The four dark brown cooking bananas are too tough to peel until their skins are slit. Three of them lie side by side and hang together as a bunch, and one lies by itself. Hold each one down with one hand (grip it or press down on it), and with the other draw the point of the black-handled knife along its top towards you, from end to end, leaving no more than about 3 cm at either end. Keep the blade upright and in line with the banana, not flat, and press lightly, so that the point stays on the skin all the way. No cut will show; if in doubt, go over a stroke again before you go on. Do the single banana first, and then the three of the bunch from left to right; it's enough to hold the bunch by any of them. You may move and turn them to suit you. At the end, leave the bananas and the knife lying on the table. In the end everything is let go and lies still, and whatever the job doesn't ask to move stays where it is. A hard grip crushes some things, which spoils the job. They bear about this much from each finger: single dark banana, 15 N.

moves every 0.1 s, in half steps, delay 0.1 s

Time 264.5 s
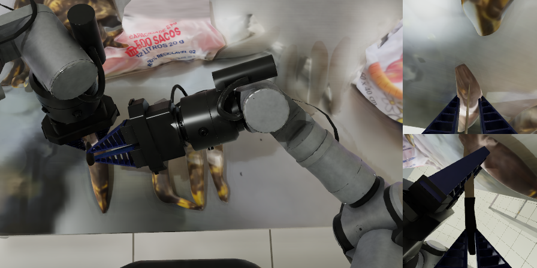C573 R479688287409535480538556427012e595673262 L478712297508598484590500543026e424630269

hold
R501500496503502499490
R501500492
R502500490504502500490
R502502490
R503502488504502500490
R502502490
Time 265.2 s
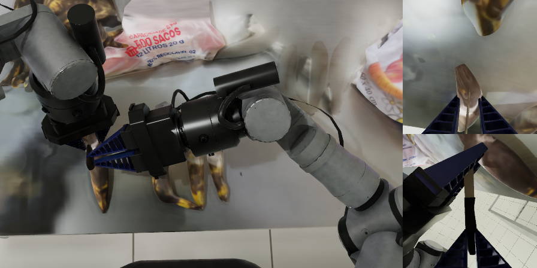C573 R479688285408536483537559428012e596673261 L478712297508598484590500543026e424630269

R501500492
hold
hold
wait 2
R506498490501500498490
R513494479
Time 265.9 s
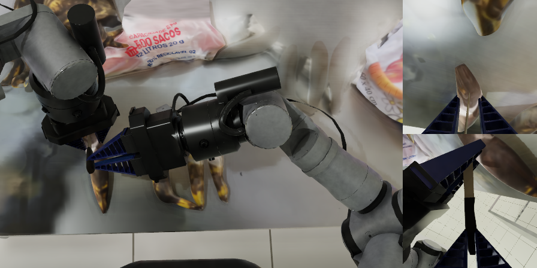C573 R480688284409537483537559428012e598672260 L478712297508598484590500543026e424630269

R515494474
R512494475502500501490
R510494474
R511494472
R509496471
